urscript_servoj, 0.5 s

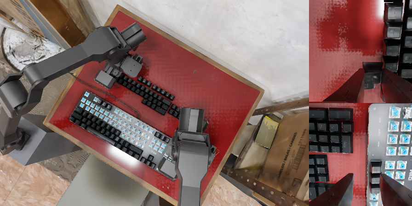R joints 25 99 83 -71 0 113, 295 -171 124, 4 3 -100, -100 -2 -4, 23. L joints -23 131 111 -70 0 66, 411 135 47, 1 0 -100, -100 -1 -1, 12. Camera 292 -84 890, 8 6 -99, 53 -85 0
servoj([0.4283, 1.7310, 1.4456, -1.2369, -0.0077, 1.9802]) # right
rq_move(188) # right
servoj([-0.4081, 2.2874, 1.9425, -1.2141, -0.0011, 1.1559]) # left
rq_move(220) # left

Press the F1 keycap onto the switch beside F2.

servoj([-0.4163, 2.2504, 1.8946, -1.1962, -0.0029, 1.1465]) # left
rq_move(238) # left
